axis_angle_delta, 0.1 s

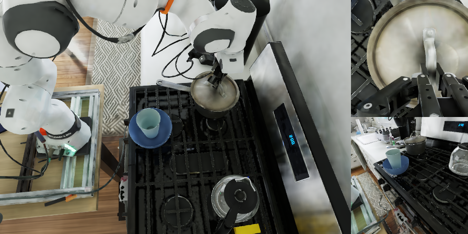R 603 82 189, -3 -1 -100, 71 70 -3, 14. Camera 395 -406 905, 5 45 -89, 100 -9 0

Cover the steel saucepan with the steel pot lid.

position: 0.7 0.4 -1.3; rotation: 0.43 -0.90 -0.01 1.6; gripper: 0.0
